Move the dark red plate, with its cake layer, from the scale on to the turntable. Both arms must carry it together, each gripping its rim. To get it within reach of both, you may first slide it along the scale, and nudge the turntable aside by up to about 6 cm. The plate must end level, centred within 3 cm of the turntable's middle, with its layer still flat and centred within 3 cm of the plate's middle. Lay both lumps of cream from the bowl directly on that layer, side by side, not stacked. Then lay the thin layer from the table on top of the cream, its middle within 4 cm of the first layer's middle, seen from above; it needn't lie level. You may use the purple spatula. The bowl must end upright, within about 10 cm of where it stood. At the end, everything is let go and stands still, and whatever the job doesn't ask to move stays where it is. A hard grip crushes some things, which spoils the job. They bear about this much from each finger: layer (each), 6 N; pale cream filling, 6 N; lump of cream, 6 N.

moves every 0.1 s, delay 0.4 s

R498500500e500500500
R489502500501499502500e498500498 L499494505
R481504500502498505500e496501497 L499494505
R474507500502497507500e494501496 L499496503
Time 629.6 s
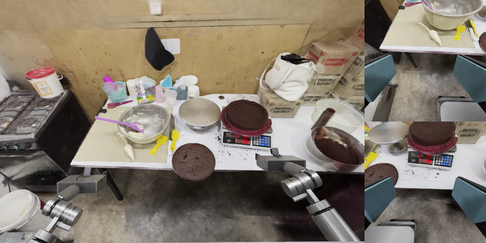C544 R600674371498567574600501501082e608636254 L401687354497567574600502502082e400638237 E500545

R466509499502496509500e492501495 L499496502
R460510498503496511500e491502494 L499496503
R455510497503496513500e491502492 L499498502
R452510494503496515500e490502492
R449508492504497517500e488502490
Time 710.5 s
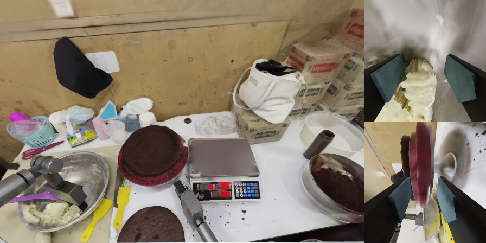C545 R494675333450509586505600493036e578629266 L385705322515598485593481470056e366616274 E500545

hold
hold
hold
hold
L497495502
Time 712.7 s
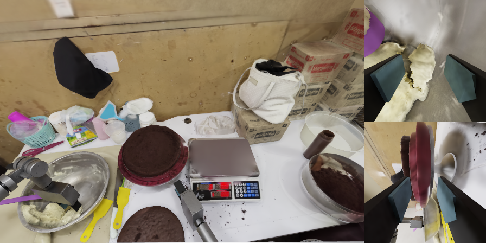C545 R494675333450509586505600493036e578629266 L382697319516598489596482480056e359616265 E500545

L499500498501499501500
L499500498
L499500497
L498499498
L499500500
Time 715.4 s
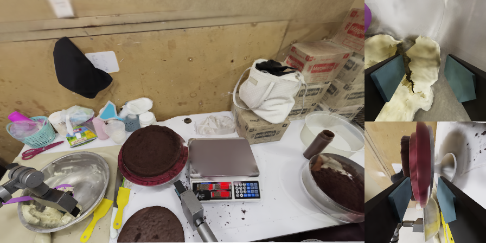C545 R494675333450509586505600493036e578629266 L380702315518598493595481475056e357617259 E500545

L500503500
L500503500
L501502500
hold
hold
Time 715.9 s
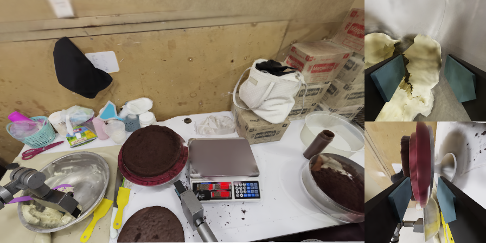C545 R494675333450509586505600493036e578629266 L381703315518598493595481475056e358618259 E500545

hold
hold
L500500500501501500493
L500500500500500500493
hold
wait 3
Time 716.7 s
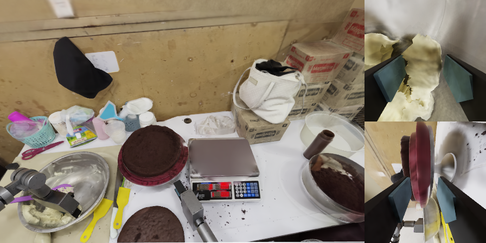C545 R494675333450509586505600493036e578629266 L381704314517598493595481474051e358618259 E500545

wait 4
L500501500500500500505
L500500500500500500505
L500500500500500500495
L500501500501500500493
hold
hold
hold
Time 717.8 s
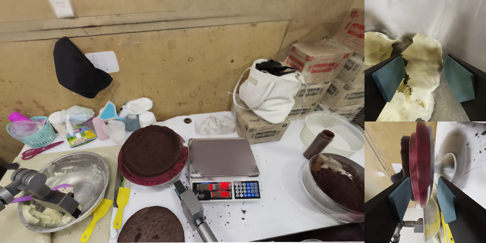C545 R494675333450509586505600493036e578629266 L381704314517598493595481475051e358618259 E500545

hold
L499500500500500500505
L500500500500500500505
L500500500500500500495
L500501500500500500493
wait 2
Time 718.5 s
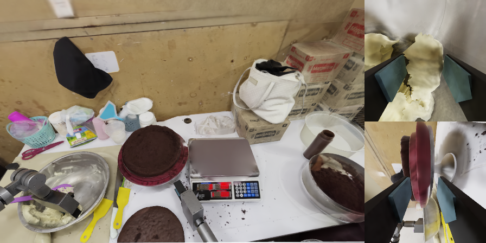C545 R494675333450509586505600493036e578629266 L381704314517598493595481474053e358618259 E500545

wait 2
L500500500500500500505
L500500500500500500505
L500500500500500500495
L500500500500500500493
hold
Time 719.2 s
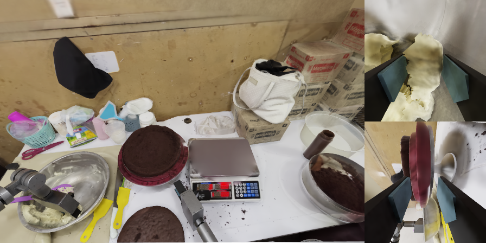C545 R494675333450509586505600493036e578629266 L381704314517598493595481474050e358618259 E500545

hold
hold
hold
L500501500500500500505
L500500500500500500505
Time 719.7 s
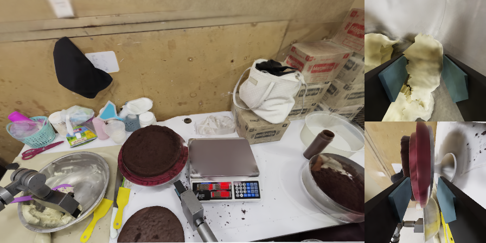C545 R494675333450509586505600493036e578629266 L381704314517598493595481474047e358618259 E500545

L500500500500500500495
L500501500500501500493
hold
hold
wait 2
L500500500500500500505
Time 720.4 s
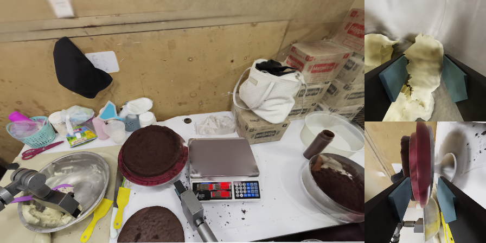C545 R494675333450509586505600493036e578629266 L381704315517598493595481474046e358618259 E500545

L500500500500500500505
L500500500500500500495
L500501500500500500493
hold
hold
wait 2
